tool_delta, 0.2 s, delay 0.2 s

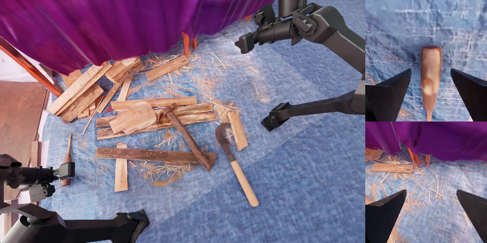R 266 396 534, -42 65 63, 82 -2 57, 86. L -529 636 -12, 2 100 -2, -96 2 -29, 65. Camera 666, 0 93 36, 100 0 0

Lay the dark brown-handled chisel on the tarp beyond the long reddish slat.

R500500500500500500500 L500500507500500500501
